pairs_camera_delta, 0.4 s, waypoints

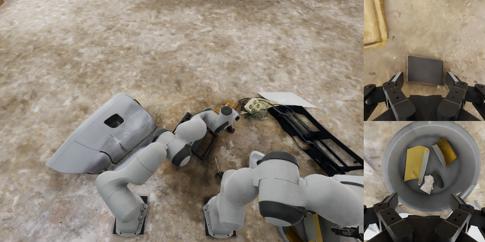R 723 488 844, -2 37 93, -100 -2 -2, 85. L 340 53 1427, 22 36 91, 62 67 -41, 71. Camera 1246, 2 -54 -84

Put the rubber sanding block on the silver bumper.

R: position x=+0 y=+0 z=+0 rotation rx=+0.0 ry=+0.1 rz=+0.0 grip=-1 | L: position x=+8 y=-3 z=+5 rotation rx=+0.7 ry=+0.8 rz=-0.5 grip=-1
